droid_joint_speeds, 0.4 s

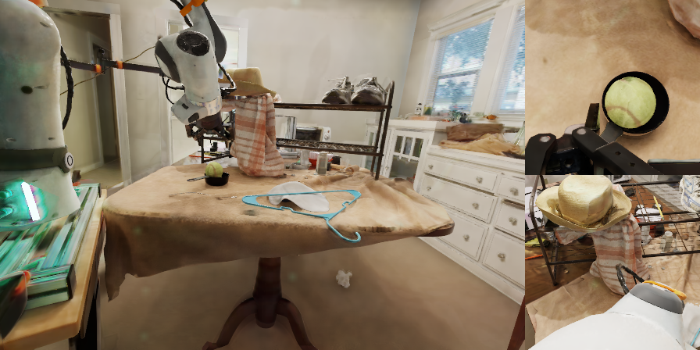R joints 22 -7 -15 -159 89 147 43, 419 131 156, 34 62 -71, 88 -47 0, 80. Camera 174 -644 256, 48 85 -24, 88 -48 6

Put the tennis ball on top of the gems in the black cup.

[0.01, 0.00, 0.00, 0.00, 0.00, 0.00, 0.00, 0.06]
